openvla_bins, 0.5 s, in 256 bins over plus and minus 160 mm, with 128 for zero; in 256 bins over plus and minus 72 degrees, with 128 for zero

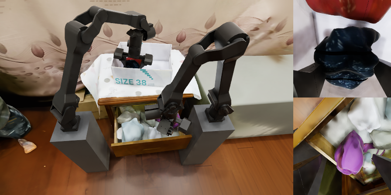R 114 126 734, 11 47 88, -85 -41 33, 86. L -76 -154 780, -18 64 74, 98 17 8, 62. Camera 810, 1 -64 -77

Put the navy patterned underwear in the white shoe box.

129 129 131 127 128 126 254 127 128 128 128 128 128 237
